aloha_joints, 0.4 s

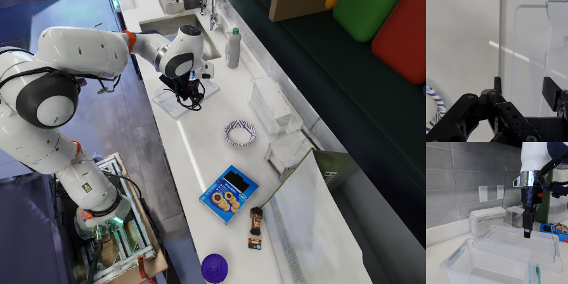R joints 12 -6 6 -129 6 122 -1, 465 172 171, -6 7 -100, -25 96 9, 52. Camera 183 -508 949, 28 48 -83, 86 -50 0
[0.216, -0.109, 0.100, -2.257, 0.105, 2.128, -0.009, 0.59]

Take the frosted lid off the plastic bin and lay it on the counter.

[0.101, -0.507, -0.011, -2.630, 0.112, 2.149, 0.012, 0.47]
